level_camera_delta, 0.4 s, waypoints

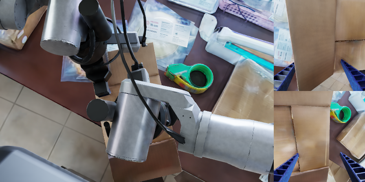R 49 783 92, 16 97 18, 96 -19 22, 103. L -80 803 210, 21 97 -10, 21 -15 -97, 103. Camera 1004, 0 98 20, 100 0 0

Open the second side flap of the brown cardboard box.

R508472502500500499500 L497503500500500501500
